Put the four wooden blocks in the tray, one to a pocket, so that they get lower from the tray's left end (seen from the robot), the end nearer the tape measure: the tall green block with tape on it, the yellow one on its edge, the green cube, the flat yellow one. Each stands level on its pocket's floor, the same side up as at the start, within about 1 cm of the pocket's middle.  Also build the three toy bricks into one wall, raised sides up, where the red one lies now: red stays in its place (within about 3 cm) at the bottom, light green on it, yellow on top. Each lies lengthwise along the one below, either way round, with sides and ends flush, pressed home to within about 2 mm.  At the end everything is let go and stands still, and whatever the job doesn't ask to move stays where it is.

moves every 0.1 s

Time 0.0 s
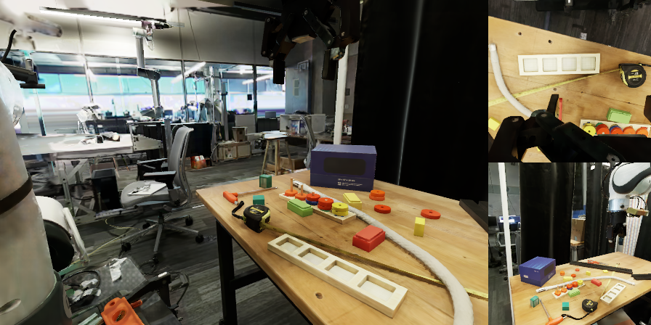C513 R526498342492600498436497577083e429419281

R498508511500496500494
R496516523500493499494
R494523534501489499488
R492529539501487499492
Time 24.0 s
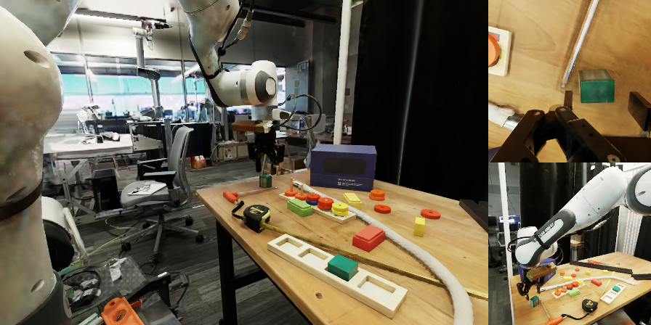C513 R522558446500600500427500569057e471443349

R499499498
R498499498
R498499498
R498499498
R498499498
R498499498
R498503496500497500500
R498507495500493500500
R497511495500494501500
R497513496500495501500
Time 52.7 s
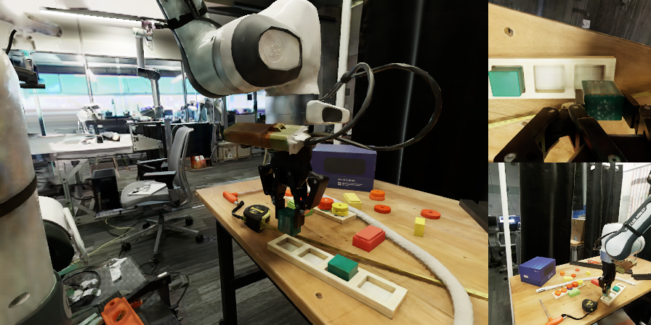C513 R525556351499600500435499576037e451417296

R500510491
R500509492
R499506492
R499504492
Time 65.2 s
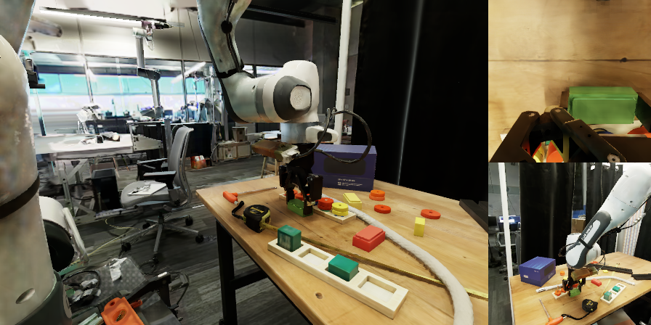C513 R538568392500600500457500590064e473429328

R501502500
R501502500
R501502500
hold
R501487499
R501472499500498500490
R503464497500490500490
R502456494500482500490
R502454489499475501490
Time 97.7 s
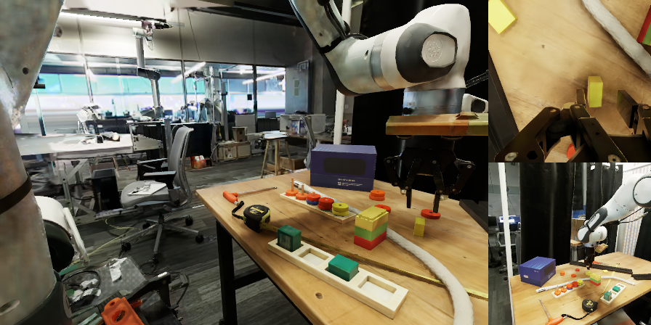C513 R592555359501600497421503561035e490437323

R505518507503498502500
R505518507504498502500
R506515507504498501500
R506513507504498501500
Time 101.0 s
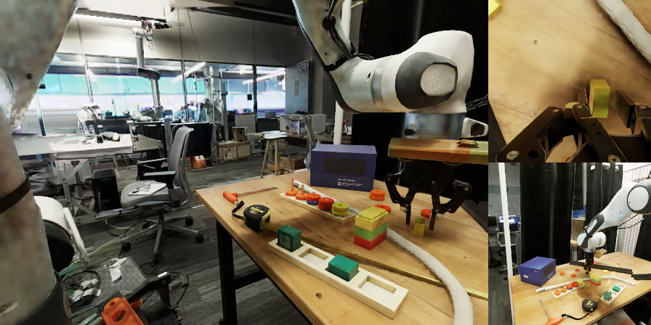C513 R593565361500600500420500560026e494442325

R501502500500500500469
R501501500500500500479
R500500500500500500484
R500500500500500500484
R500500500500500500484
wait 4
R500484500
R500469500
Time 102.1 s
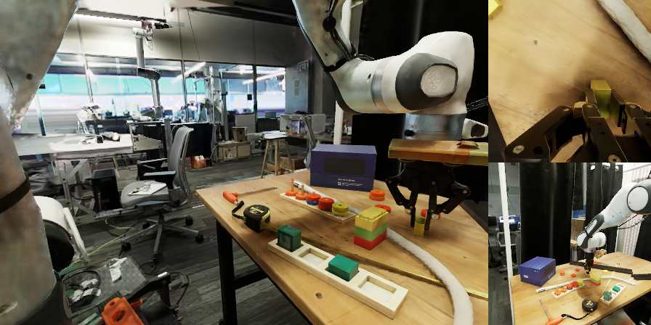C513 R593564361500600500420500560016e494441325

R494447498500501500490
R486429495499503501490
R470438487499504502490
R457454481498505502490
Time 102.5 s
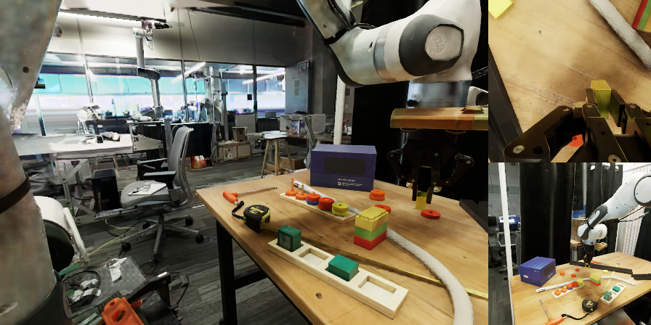C513 R592549362501600503421499561016e489436322

R445474475496506502490
R450488477495505502490
R448493477496505501490
R449494477496505499490
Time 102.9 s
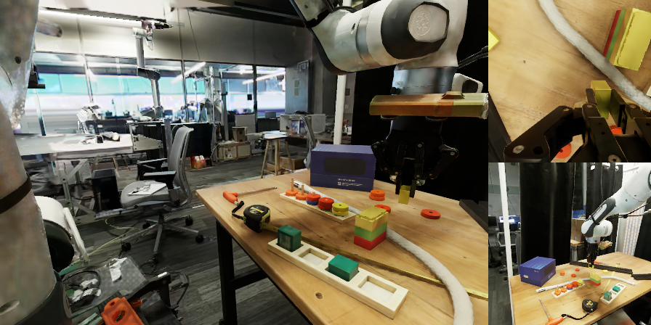C513 R581546358498600502423497564016e481429317

R446493475497506499490
R454492478497505499490
R453491478497505498490
R452491477497505498490
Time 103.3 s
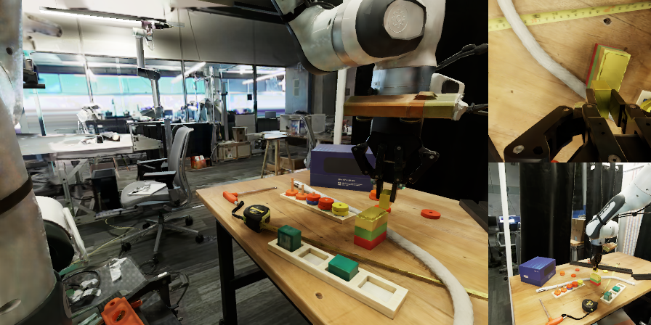C513 R569546354498600501425497566016e473424312

R447492476498506498490
R455492479498505498490
R454492479498505498490
R452492478498505498490
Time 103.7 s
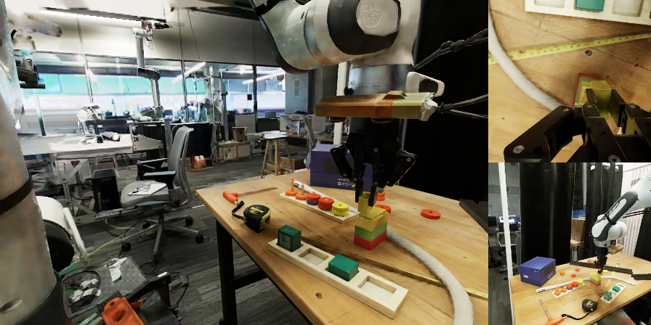C513 R557546349498600501428498569016e465420306

R449492477498506498490
R457492480499505498490
R456495481499505498490
R454497481499505497490
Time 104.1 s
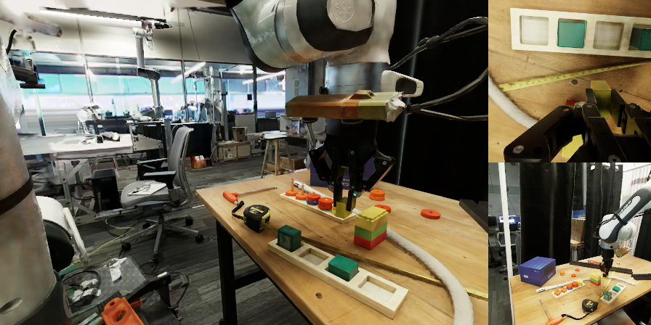C513 R546546344497600501430498572016e456417299

R453500480499506497490
R460509483499505497490
R469514487499504498490
R479518489499503498490
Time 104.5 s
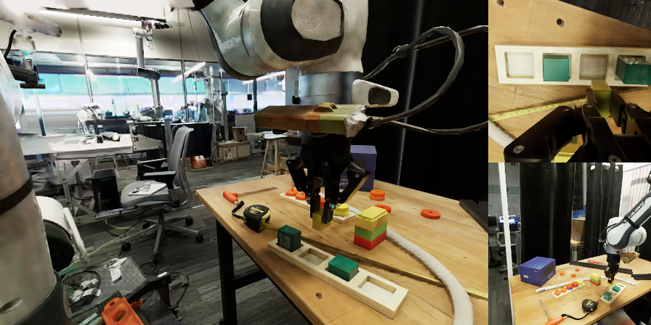C513 R535550341498600501433498574016e450417295

R487514492498503498490
R492512494498502498490
R496511495498502498490
R499511496498502498490
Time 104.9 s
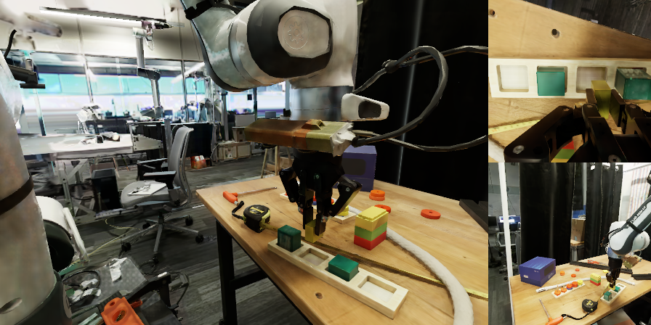C513 R533554340499600502433498574016e451417295

R500512496498502499490
R500509497498502499490
R500508497
R500508497
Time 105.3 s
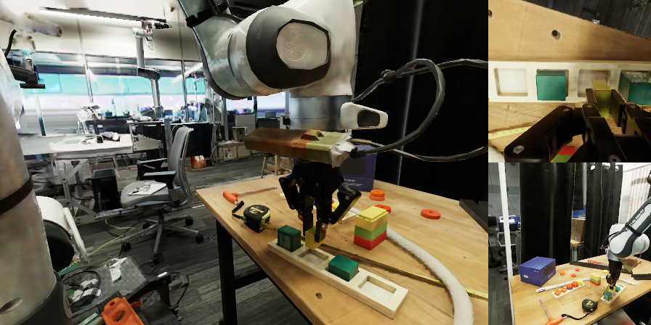C513 R533557340499600501433499574016e453417297

R499508498
R499508498
R499506498
R499503498
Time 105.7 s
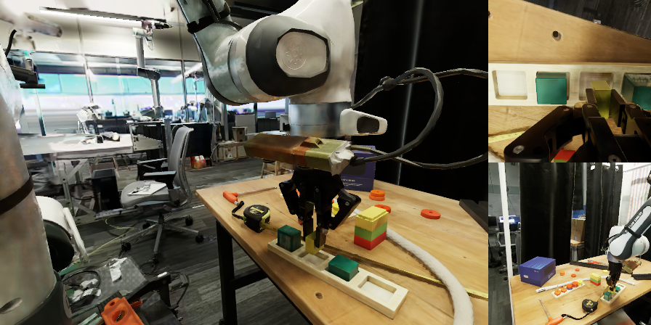C513 R533559339499600501433499574016e454417298

R499501499
hold
hold
R497501498
R495503497
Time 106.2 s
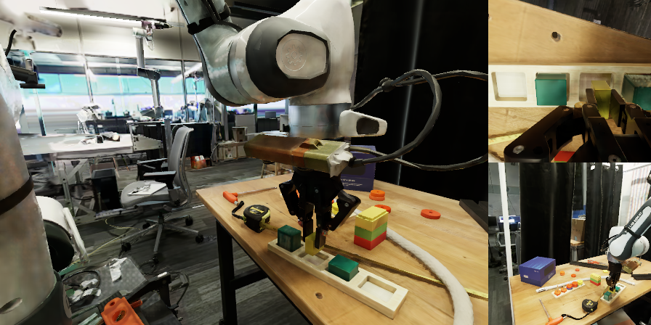C513 R533559339499600501434499575016e454417298

R495504497
R496505497
R498505498
R499505498
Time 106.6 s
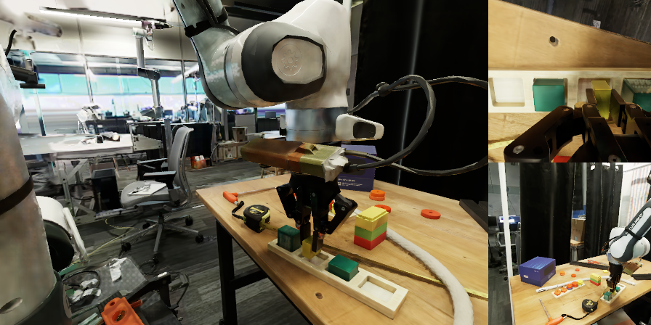C513 R532561339499600501434499575016e455417298

R500506498
R500506498
R500506499
R500506499
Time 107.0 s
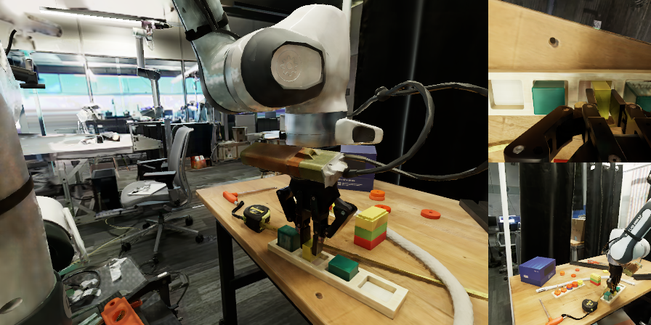C513 R532562339500600500434499575016e456417299

R500506499
R500506499
R500504499
R500503499
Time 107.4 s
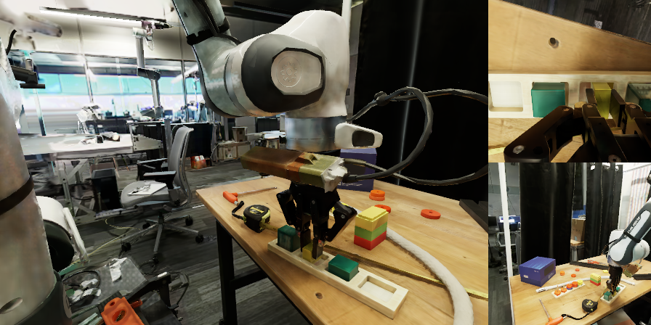C513 R532564339500600500434500575016e457418300

hold
hold
hold
hold
R500500499499501500514
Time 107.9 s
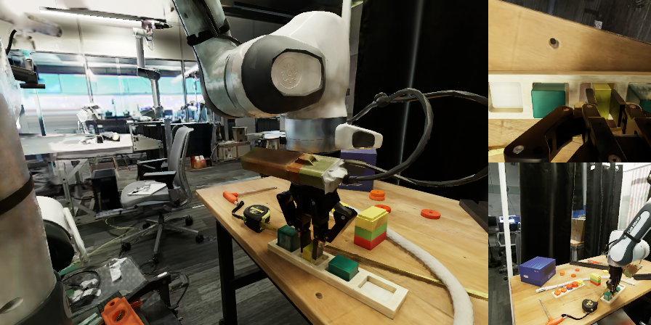C513 R532564339500600500434500575016e457418300

R500500499499501500510
R500500499499500500510
hold
hold
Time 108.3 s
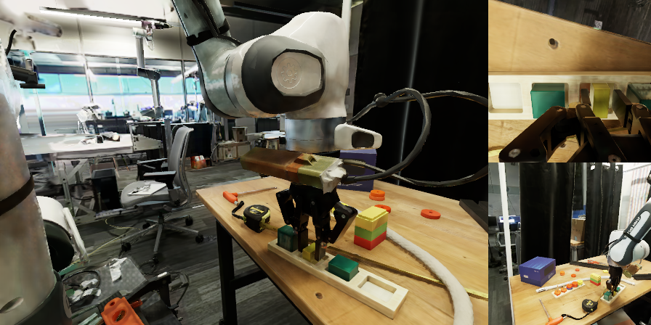C513 R532564339500600500435500576026e457418300

hold
hold
hold
hold
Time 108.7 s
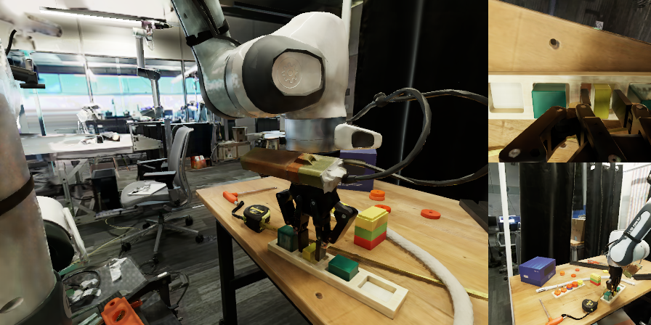C513 R532564339500600499434500576026e457418300

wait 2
R502485500
R504471499
R520456496500507500511
R535445493501513500511
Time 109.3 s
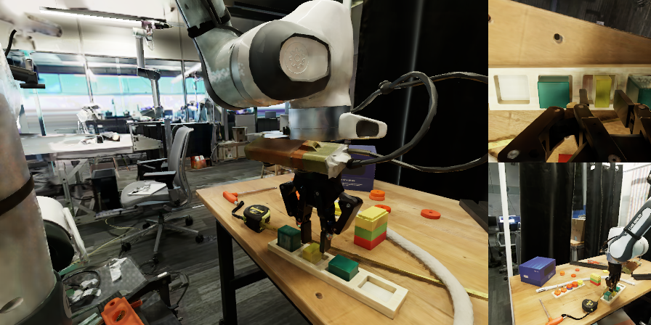C513 R535558339500600499437501578033e455417298

R545453489501515500517
R549467487501515500509
R548482488500514501508
R534494493500510502500
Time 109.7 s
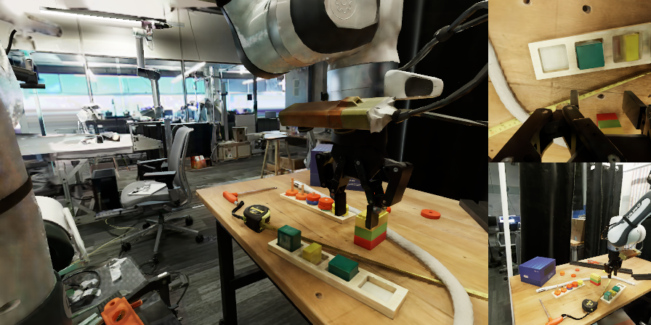C513 R549548334502600500449502586046e455417297

R535500497500510503506
R538503498501511503506
R545502498501513503500
R536502499501511503500
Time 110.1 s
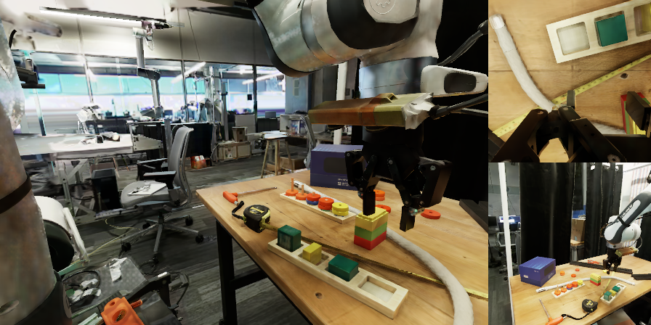C513 R559547332502600498458502591052e462419301

R538502499501511503500
R541502499502512503500
R546502499502513503500
R537502500502510502500
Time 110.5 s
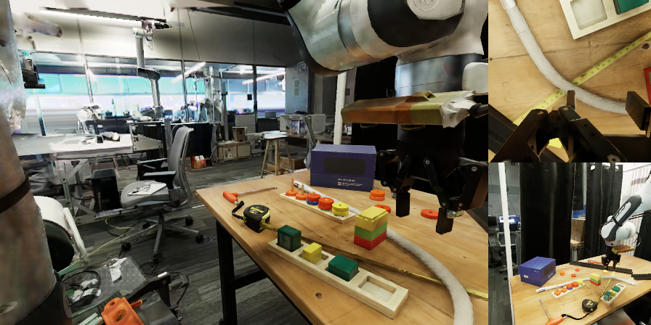C513 R571547329502600498469503595052e470421305

R539503500502510502500
R541503501502511503500
R546502500503513503500
R537502501503510503500
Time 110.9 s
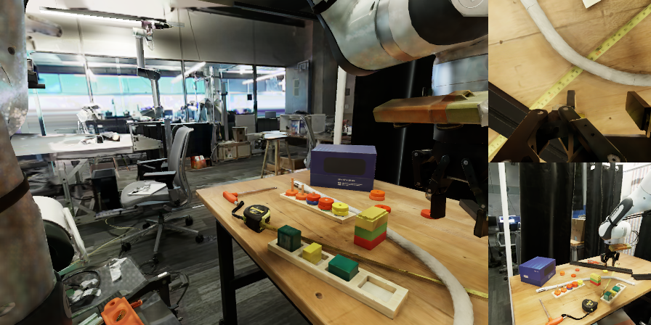C513 R582547327502600498479503598052e477425309

R539505501503510502500
R540507502502511502500
R541508502503511502500
R538513503503510502500
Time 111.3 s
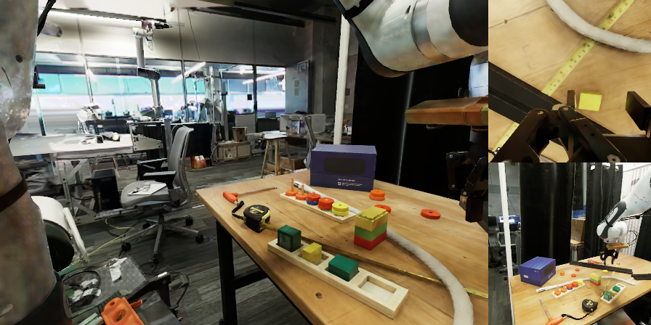C513 R593549324502600497489503599052e485430312

R532516504503509503500
R526517505503508503500
R521515507503506502500
R515514509503504502500
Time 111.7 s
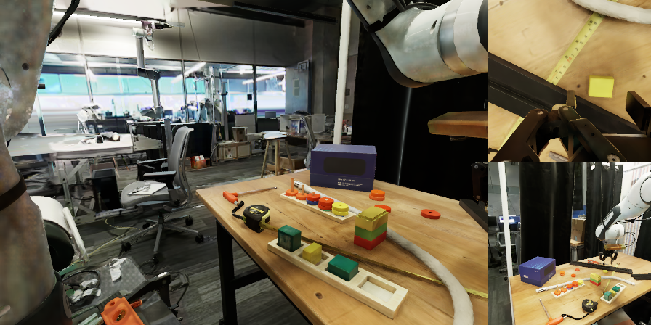C513 R600553323501600496496504600052e491435314

R510513509504503502500
R506512510504502502500
R505511509504502502500
R504509509504501501500
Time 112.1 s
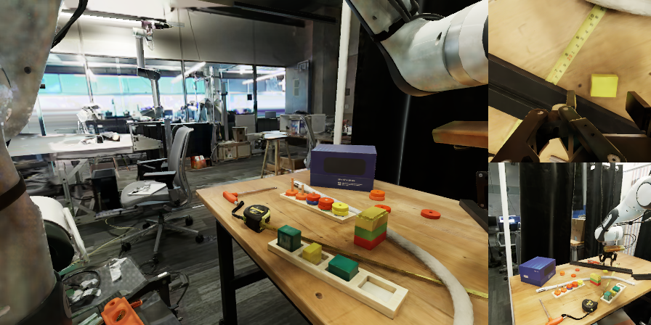C513 R601556322501600496498504600052e494437315

R504509510504501501500
R504509510504501501500
R504507511505501501500
R504505511505501500500
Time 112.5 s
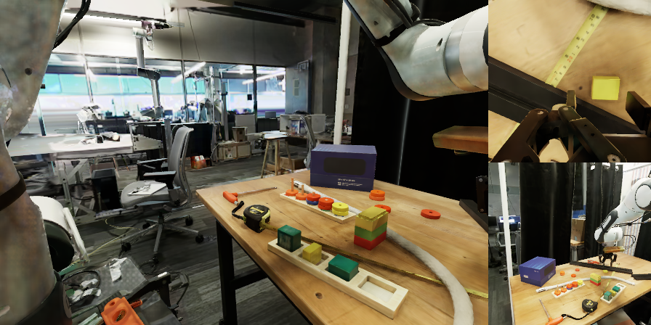C513 R601558322500600496498504600052e495438316

R504504510505501500500
R504503510505500500500
R504502511504500500500
R504502511504500500500
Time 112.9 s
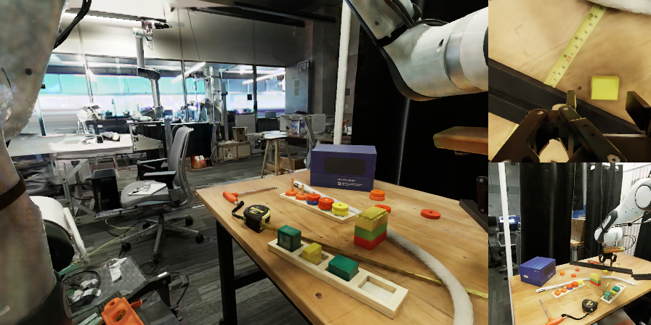C513 R602558323500600497500503600052e495438316

R503502509504500500500
R502502506
R501502502
hold
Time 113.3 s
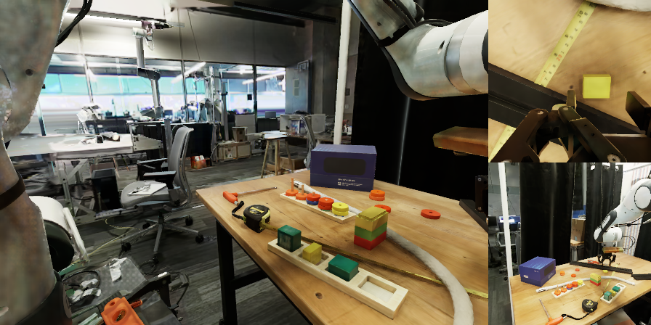C513 R602559325500600500500500600052e496439316

hold
hold
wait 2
R499503500
R498508500
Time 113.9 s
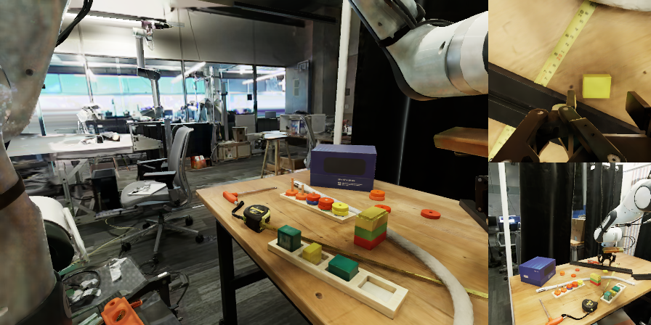C513 R602559325500600500499500600052e496439316

R498512500
R498515500
R498516499
R497516499
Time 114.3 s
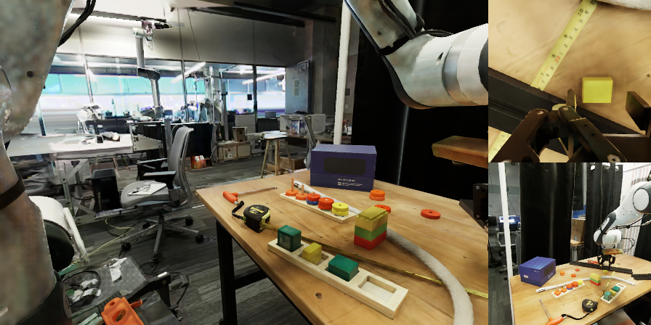C513 R602563325500600500499500600052e497440316

R497515499
R497515499
R497512499
R497509498
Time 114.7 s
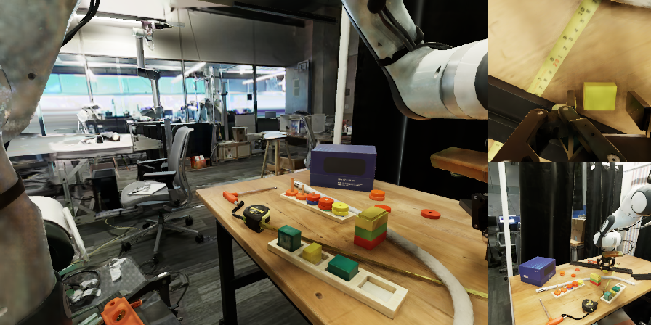C513 R602567325499600500499500600052e499442317

R497505498
R497502499
R497501499
R497500499
R497501499
R497500499
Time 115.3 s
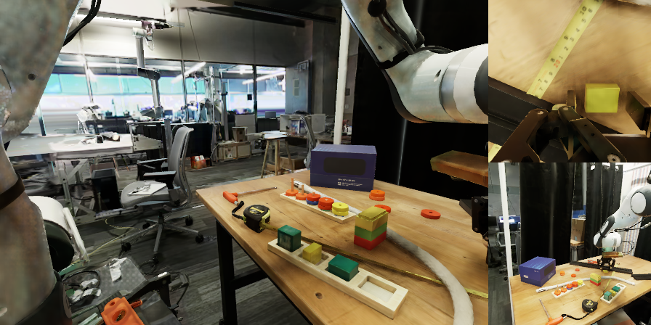C513 R602568325500600500499500600052e499443317

R497500500500499500460
R497499500500499500460
R498499500500500500460
R498498500500500500461
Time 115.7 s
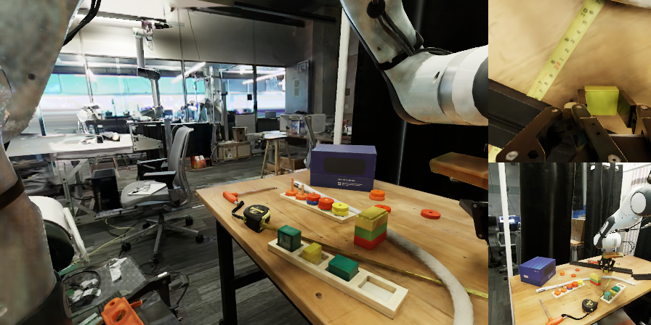C513 R602568325500600500499500600032e499442317

R499498500500500500468
R499498500500500500468
R499498500500500500468
R499498500
R499498500
hold
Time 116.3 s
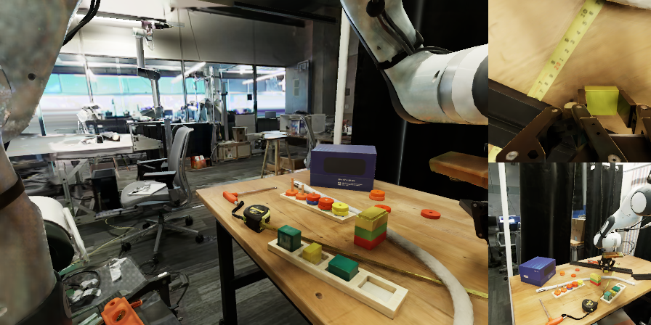C513 R602568325500600500499500600032e499442317

hold
R499486500
R499473500
R491457499499507500490
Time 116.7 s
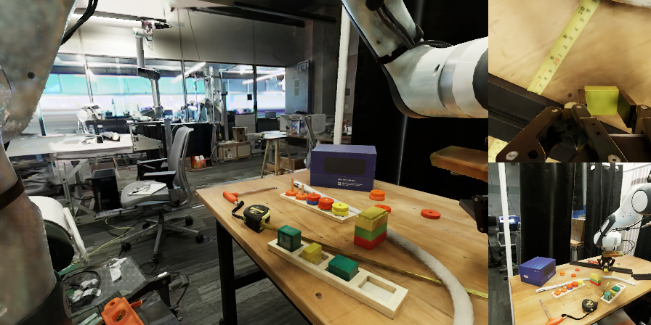C513 R603564326501600501499499600032e497440316

R481446497499515501490
R467451494498520502490
R456459493498521503490
R455473493497519503490
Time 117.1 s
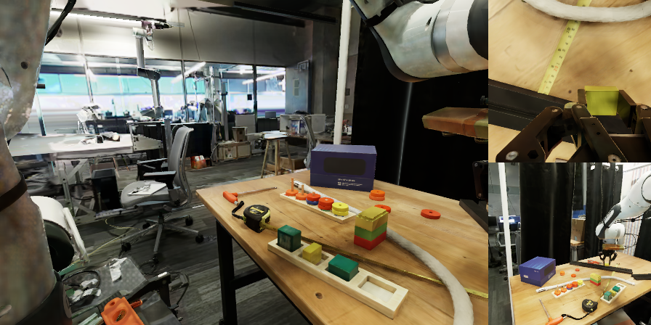C513 R597551326502600503516497599032e488432313

R450485492497519503490
R448492491497520502490
R452496491497518502490
R452496491497519500490
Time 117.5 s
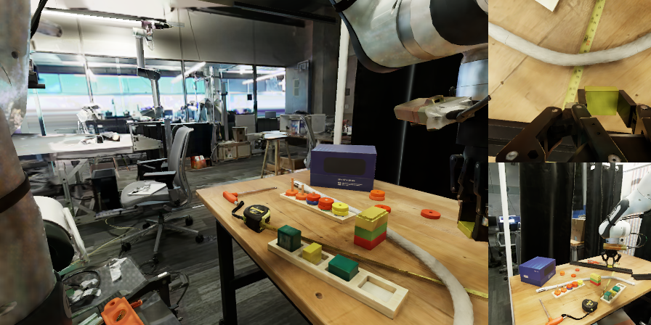C513 R582548324499600502533499594032e479426309

R453496491497519499490
R457496492497518499490
R456496492498519499490
R455496492498520499490
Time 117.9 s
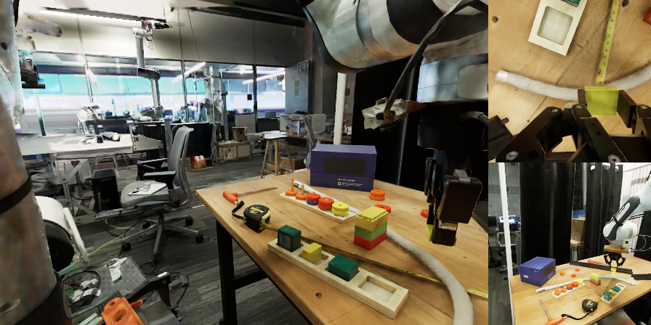C513 R569549323498600501548500587032e470421304

R459497492498519499490
R459502492499519498490
R461506492499519498490
R467508492499517498490
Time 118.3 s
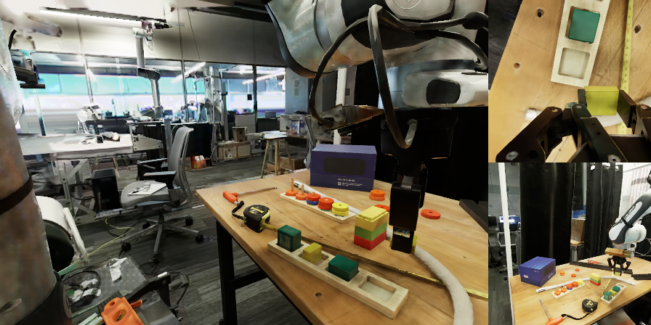C513 R556551322498600501563500578032e462419299

R475512494498516498490
R483514495498515498490
R489515496498513499490
R496511496498510499490
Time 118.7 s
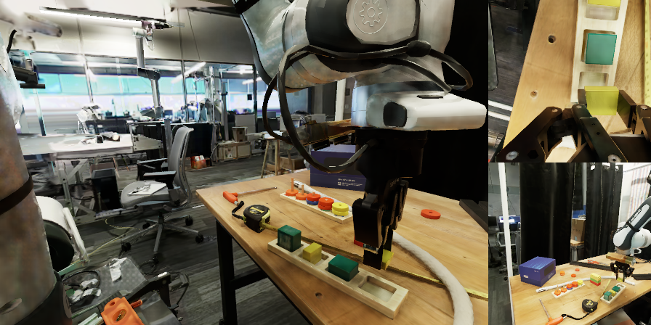C513 R548556321498600501572500570032e459418297

R501510496498507499490
R505509497498505499490
R507510497498504499490
R508510497498504499490
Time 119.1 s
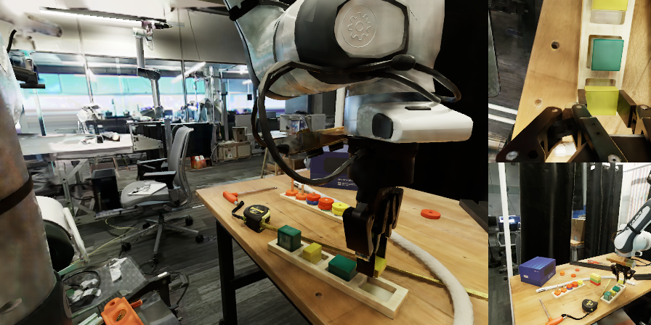C513 R547558321499600502573500568032e459418297

R509511497498504499490
R509512498498504499490
R509512498498504500490
R509511499498504500490
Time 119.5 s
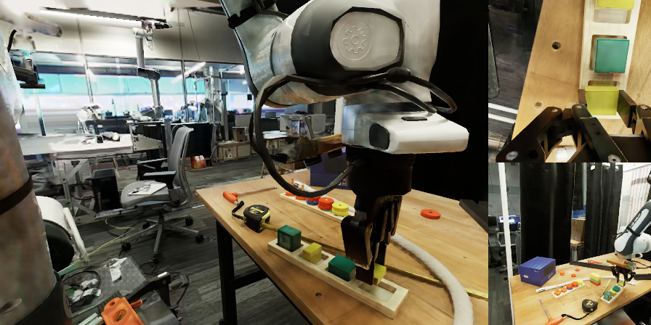C513 R547560320500600501573500568032e461418298

R510508499498504500490
R510506500499504500490
R510504500499504500490
R510503500499504500490
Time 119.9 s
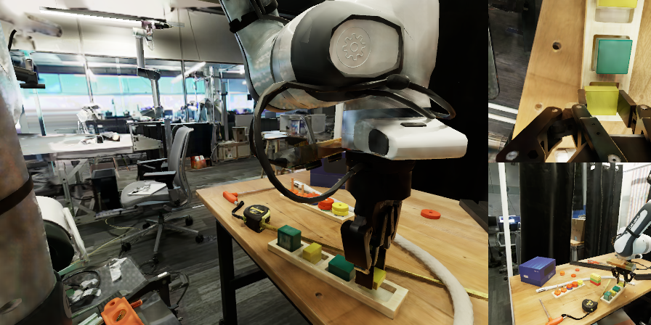C513 R547562320499600501574500568032e462418299

R510503500499503500490
R510503500499503500490
R510502500499503500490
R509501500
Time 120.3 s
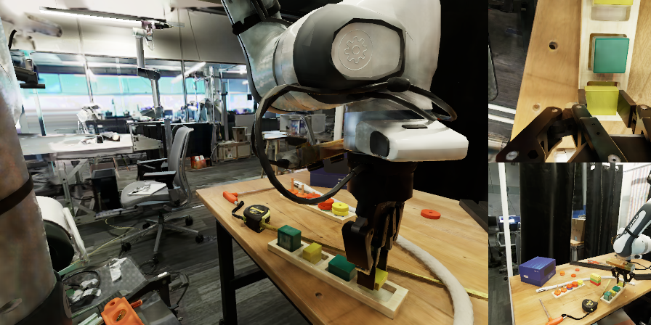C513 R548562321500600500575500566032e463419300

R507501499
R504500499
hold
hold
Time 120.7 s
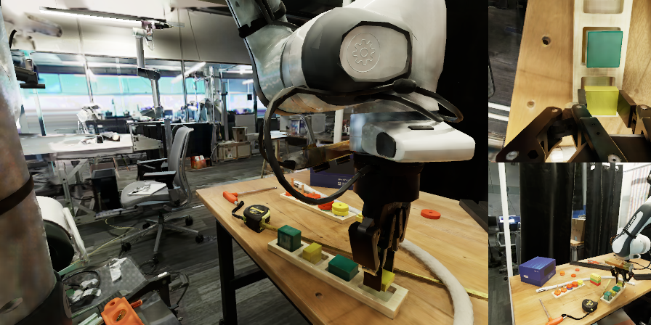C513 R550563320500600500576500565032e464419301

R498499500
R497499500
R497499500
R497499500
R497499500
R497499500
R497499500
R497500500
R497502500
R497504500
R497505500
R498506500
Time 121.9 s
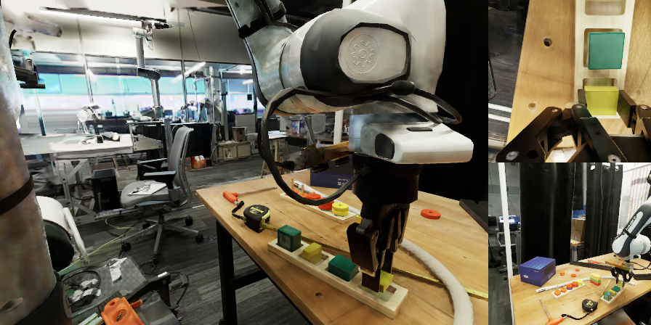C513 R549563320499600500576501565032e465419301

R499507500
R501507500
R502506500
R502505500
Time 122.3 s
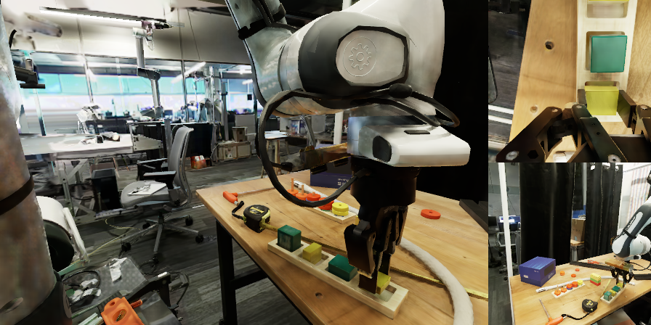C513 R548564320499600500576501565032e465419301

R503505500
R503504499
R503504499
R503503500
R502502500
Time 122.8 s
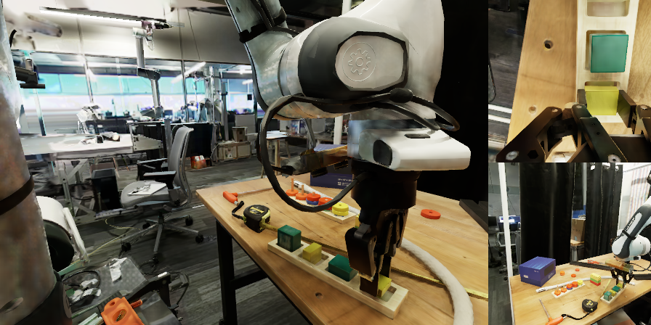C513 R549565320499600500576501565032e466420302

hold
hold
hold
hold
